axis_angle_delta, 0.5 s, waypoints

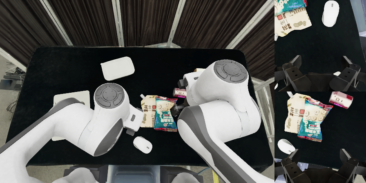R 319 -205 233, -4 0 -100, 24 -97 -1, 85. L 271 64 190, -2 1 -100, -94 34 2, 85. Camera 159 -7 853, 36 1 -93, 5 -100 1

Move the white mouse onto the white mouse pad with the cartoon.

right position: 0.8 -6.7 3.7; rotation: -0.02 -0.18 -0.98 11.9; gripper: 8.5
left position: -4.4 -6.4 -6.1; rotation: -0.10 -0.11 -0.99 5.9
